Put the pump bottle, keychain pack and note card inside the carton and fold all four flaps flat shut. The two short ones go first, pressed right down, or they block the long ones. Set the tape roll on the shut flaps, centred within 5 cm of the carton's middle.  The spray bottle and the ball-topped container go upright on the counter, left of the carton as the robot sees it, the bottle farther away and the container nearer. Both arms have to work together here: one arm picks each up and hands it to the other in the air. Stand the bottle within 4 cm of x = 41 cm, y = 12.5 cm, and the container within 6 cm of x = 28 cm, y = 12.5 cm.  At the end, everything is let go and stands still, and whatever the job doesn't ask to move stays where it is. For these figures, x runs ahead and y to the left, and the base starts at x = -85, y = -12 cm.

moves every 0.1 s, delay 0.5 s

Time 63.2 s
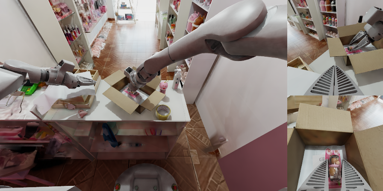C548 R475650401469579552568480571039e561534319 L422625389557563552564506423000e382559260 E500547

R504485495
R503483496
R502482496
R502483496
R502483495
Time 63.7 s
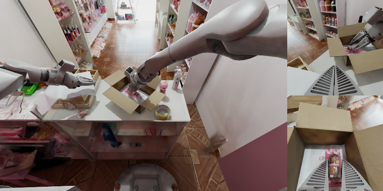C548 R476649401469580552567479571039e561533319 L422625389557563552564506423000e382559260 E500547

R500487497
R500487497
R501486496
R502483495
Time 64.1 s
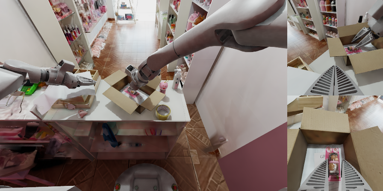C548 R478644399470580552567479571039e564528319 L422625389557563552564506423000e382559260 E500547

R502483495
R502483495
R503483495
R503484494
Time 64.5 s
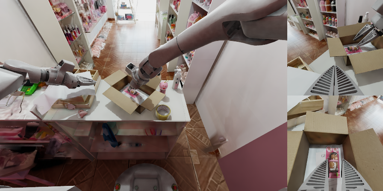C548 R479639396469580552567479571039e567523319 L422625389557563552564506423000e382559260 E500547

R502489496
R502489496500501500518
R502486495500501499518
R502484494500500500510
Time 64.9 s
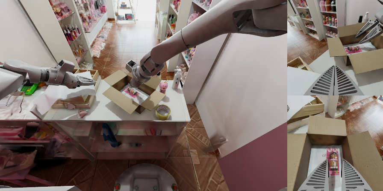C548 R480634395469579552567479571039e569519318 L422625389557563552564506423000e382559260 E500547

R503484494
R503484494
R503483495
R502487496
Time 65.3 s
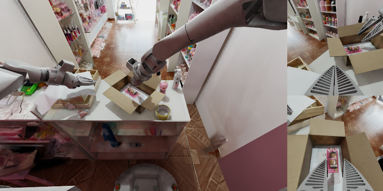C548 R481630393470579553568479570051e571515318 L422625389557563552564506423000e382559260 E500547

R502488496500500499518
R502486494500500499518
R503484493500500500510
R503484494
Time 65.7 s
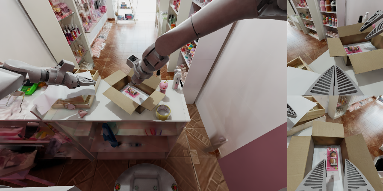C548 R482625391469579553568479571056e574511316 L422625389557563552564506423000e382559260 E500547

R503484494
R503484494
R502488495
R501493498
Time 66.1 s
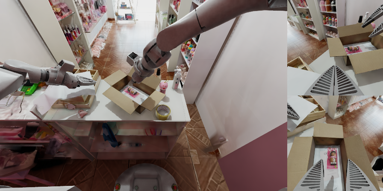C548 R484620388470579553567479571073e575507315 L422625389557563552564506423000e382559260 E500547

R500497499
R499498499
R499498498
R499498498
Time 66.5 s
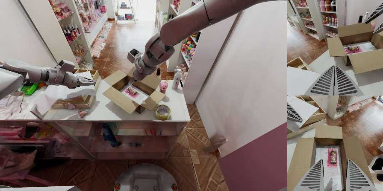C548 R485615387470579553567479571073e578504314 L422625389557563552564506423000e382559260 E500548

hold
hold
hold
hold
R502499504500501501500e503501500
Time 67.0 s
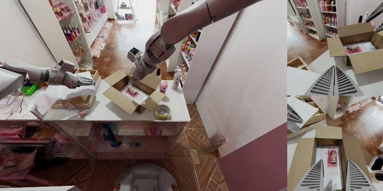C548 R485614386470579553568479571073e578503313 L422625389557563552564506423000e382559260 E500548

R508495513500502505500e513503498
R516490525500504510500e526506495
R528487538500506514500e538511491
R540484545501507517500e547516485
R553483546502508520500e554520479
R565482543502508521500e557524472
R575484536503508520500e556527465
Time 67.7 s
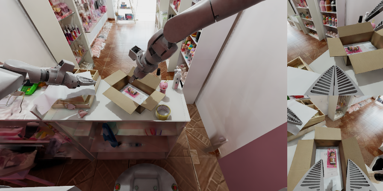C548 R486612389467578553569482570073e582504312 L422625389557563552564506423000e382559260 E500548

R583488525504507519500e553530458
R584494511505506518500e548531453
R583498499505505516500e541531450
R575503487505503513500e533530451
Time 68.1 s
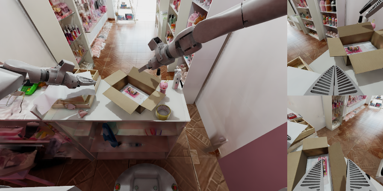C548 R503605405454568557577499564073e599509305 L422625389557563552564506423000e382559260 E500548

R566506480505503511500e525527454
R553508477503502509500e518523460
R538507479502501506500e512517469
R524508486502501503500e506511481
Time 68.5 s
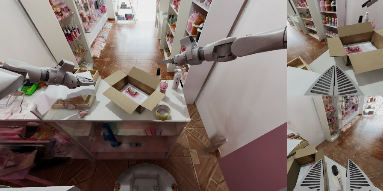C548 R537600411442548565579517558073e620521287 L422625389557563552564506423000e382559260 E500548

R511506493e503505491
R504504497
R501504497
R501504497
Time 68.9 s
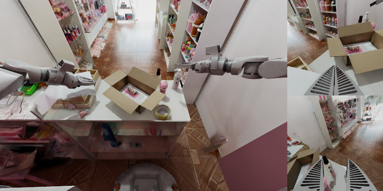C548 R557601403437537569578524558073e628530273 L422625389557563552563506423000e382559260 E500548

R501504497
R500503498
R500502498
R500502499
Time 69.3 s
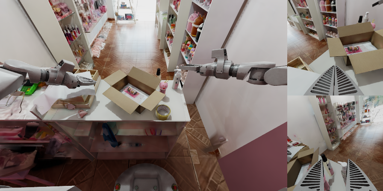C548 R560602402438536570578524558073e630531269 L421625389557563552564506423000e382559260 E500548

hold
hold
hold
hold
R506510502500499497500e499501504
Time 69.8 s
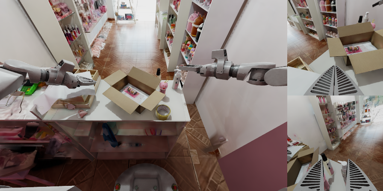C548 R560603402438536569578524558073e630532269 L421625389557563552564506423000e382559260 E500548

R517533506501498491500e495505514
R524558509503496485500e490513524
R519573504504492482500e486521529
R509571497503490484500e485525526
R501551494502492490500e489520518
R498525495500496496500e494510508
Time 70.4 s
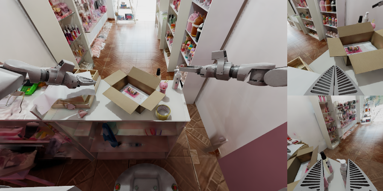C548 R562606402438538569578521559073e629533271 L421625389557563552563506423000e382559260 E500548

R498507498
hold
hold
hold
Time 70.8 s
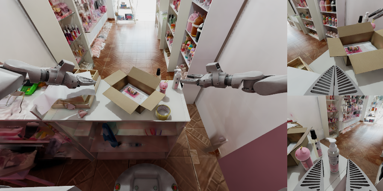C548 R569630404441547565575501567073e625539279 L421625389557563552564506423000e382559260 E500548

R495503505
R491505508
R490507509
R491507510
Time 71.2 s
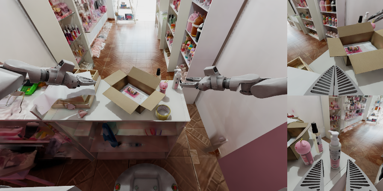C548 R568634403440548564573500568073e623541281 L422625389557563552564506423000e382559260 E500548

R491507511
R494505508
R494505507
R493505509
R491506511
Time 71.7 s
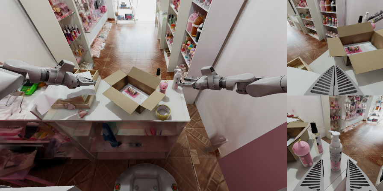C548 R565636405440549563572500569073e622542284 L422625389557563552564506423000e382559260 E500548

R491508511
R491508510
R494505506
R496503504
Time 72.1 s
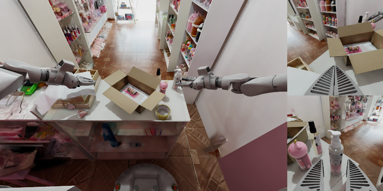C548 R562638408440549563572500569073e619545287 L422625389557563552564506423000e382559260 E500548

R497502505
R497502504
R497502503
R498501502500501500491
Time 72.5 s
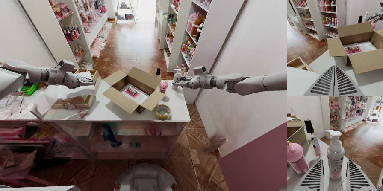C548 R559640412440549564573499569073e616547290 L422625389557563552564506423000e382559260 E500548

R499500502500501500491
R500500501500501500483
R501499501500500500483
R501499501500500500483
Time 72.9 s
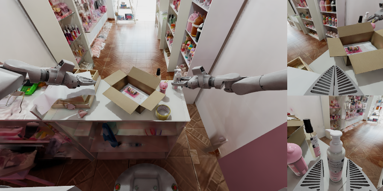C548 R557641413440549564573499569073e615548291 L422625389557563552564506423000e382559260 E500548

R501499501500500500483
R500499501500500500483
R500499501500500500483
R501499501501500500491
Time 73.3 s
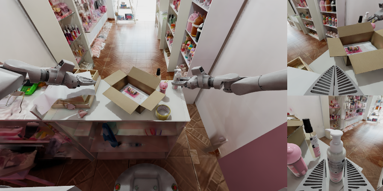C548 R557641414440549564573499568053e615549292 L422625389557563552564506423000e382559260 E500548

R501499501501501501491
R502494501500500501491
R504489500
R504484501
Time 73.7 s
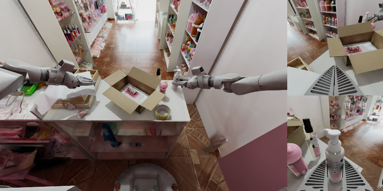C548 R557641414440549564573499569046e615549292 L422625389557563552564506423000e382559260 E500548

R504483500
R504484499
R504484500
R504484500
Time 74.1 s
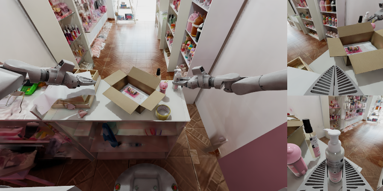C548 R558640414440549564573500568046e615548291 L422625389557563552564506423000e382559260 E500548

R502484499
R500484499
R499483500
R500483501
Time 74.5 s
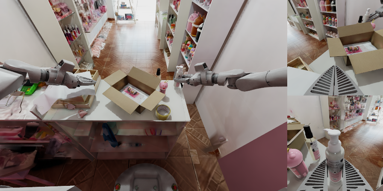C548 R559634414440548564573500568046e617544290 L422625389557563552564506423000e382559260 E500548

R500483501
R500483501
R500485501
R501485501
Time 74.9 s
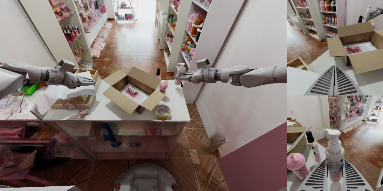C548 R560629414440548564573500569046e619540289 L422625389557563552564506423000e382559260 E500548

R501485500
R500483500
R500483500
R500483501
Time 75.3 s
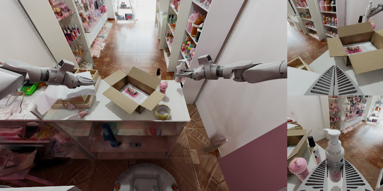C548 R560623414440548564573500569046e620536288 L422625389557563552564506423000e382559260 E500548

R500484501
R500486501
R500486500
R500485500
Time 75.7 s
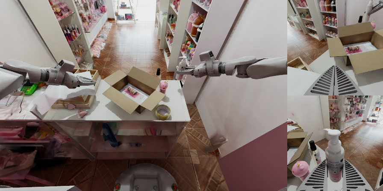C548 R560616414440548564573500569046e622533286 L422625389557563552564506423000e382559260 E500548

R500483500
R500483500
R500483500
R500483500
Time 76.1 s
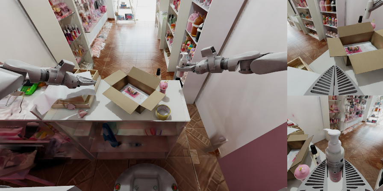C548 R560611414440548564573500568046e623530285 L422625389557563552564506423000e382559260 E500548

R499486500
R499492499
R499497499
hold
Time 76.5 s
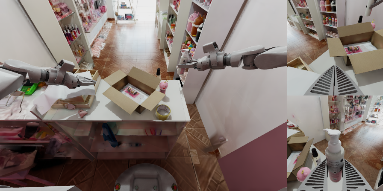C548 R560606414440548564573500568046e624527283 L422625389557563552564506423000e382559260 E500548

hold
hold
hold
R499500499501500499490e500499499
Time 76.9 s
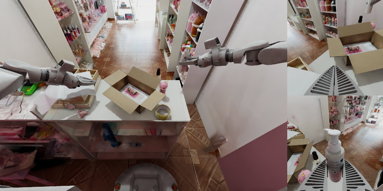C548 R560601414440548564573500568046e624526283 L422625389557563552564506423000e382559260 E500548

R498500501502499497490e500499501
R496499504504497495490e498499504
R493499506505495493490e496498507
R492500508506494490490e495497509
R490501509508493488490e494497510
R487500510510491487490e492496512
R483499511511489485490e491496514
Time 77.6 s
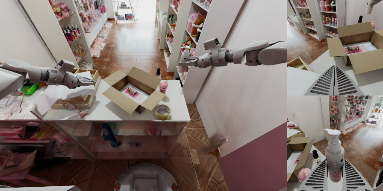C548 R560602414441549564572497569046e624525283 L422625389557563552564506423000e382559260 E500548

R480499511512487484490e489496515
R476498511513486484490e488496516
R472497511515485483490e487495517
R466495509516483483490e485495517
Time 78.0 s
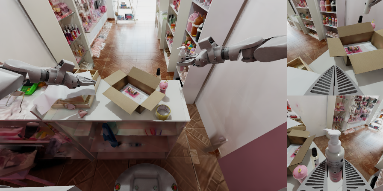C548 R556602416442552563563480575046e622524286 L422625389557563552563506423000e382559260 E500548

R461494507516481483490e484496518
R457494505517479483490e482496518
R454496501517478483490e481496518
R450497496517477484490e480496518
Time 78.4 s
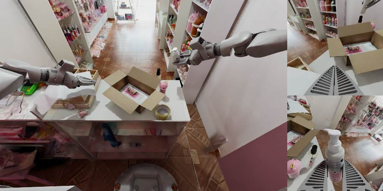C548 R549602420443555561541454579046e618522292 L422625389557563552563506423000e382559260 E500548

R446498492517476485490e479497517
R445501487516475485490e478498517
R445504482515474486490e477498516
R447508478515474486490e476498515
